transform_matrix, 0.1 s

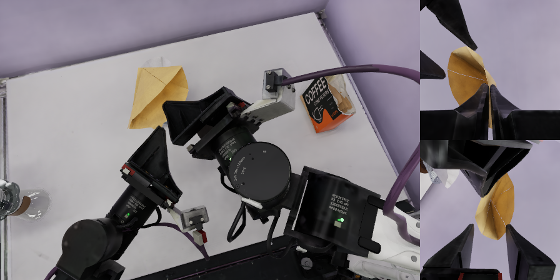R 320 -9 405, 96 23 -17, 1 57 82, 48. L 306 38 356, 64 -77 8, 20 6 -98, 1. Camera 138 -3 781, 31 -8 -95, -25 -97 0
right matrix: -0.288 0.006 0.957 0.320 0.785 0.574 0.233 -0.009 -0.548 0.819 -0.170 0.405; gripper: 0.048
left matrix: -0.744 0.197 0.638 0.306 -0.641 0.059 -0.765 0.038 -0.188 -0.979 0.083 0.356; gripper: 0.001

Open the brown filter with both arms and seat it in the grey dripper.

right matrix: -0.269 0.030 0.963 0.319 0.808 0.551 0.209 -0.012 -0.524 0.834 -0.173 0.411; gripper: 0.049
left matrix: -0.743 0.203 0.638 0.306 -0.640 0.064 -0.766 0.037 -0.196 -0.977 0.082 0.356; gripper: 0.000
